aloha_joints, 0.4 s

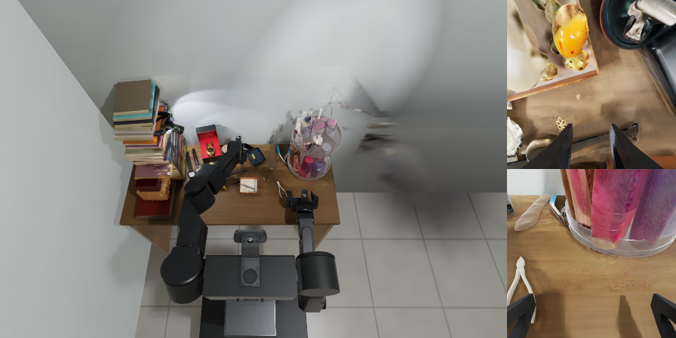R joints 5 5 -2 -104 -4 0 31, 436 -234 52, 92 -1 -39, -1 -100 2, 100. L joints 65 -2 -70 33 66 25 -74, 617 81 44, 7 1 -100, -7 -100 -1, 32. Camera -125 -21 1335, 48 1 -88, 0 -100 -1
[1.136, -0.033, -1.228, 0.582, 1.147, 0.443, -1.289, 0.32, 0.093, 0.080, -0.031, -1.814, -0.069, 0.005, 0.548, 1.00]

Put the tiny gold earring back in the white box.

[1.140, -0.011, -1.206, 0.480, 1.159, 0.426, -1.248, 0.31, 0.093, 0.080, -0.031, -1.814, -0.069, 0.005, 0.548, 0.99]
